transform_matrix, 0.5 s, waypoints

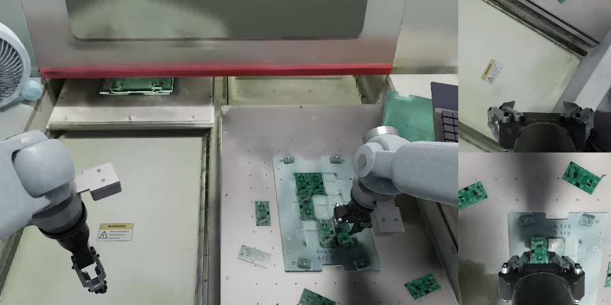R 537 -215 82, 14 0 -99, 0 100 0, 33. L 415 288 179, 0 0 -100, -87 -50 0, 100. Camera 115 50 857, 65 -1 -76, -2 -100 0
right matrix: -0.990 0.001 0.139 0.537 0.000 1.000 -0.003 -0.215 -0.139 -0.003 -0.990 0.082; gripper: 0.033
left matrix: 0.495 -0.869 -0.002 0.415 -0.869 -0.495 -0.003 0.288 0.001 0.003 -1.000 0.179; gripper: 0.100

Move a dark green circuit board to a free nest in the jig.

right matrix: -0.990 0.001 0.140 0.543 0.001 1.000 -0.002 -0.214 -0.140 -0.002 -0.990 0.079; gripper: 0.022
left matrix: 0.496 -0.868 -0.002 0.415 -0.869 -0.496 -0.003 0.288 0.001 0.003 -1.000 0.179; gripper: 0.101
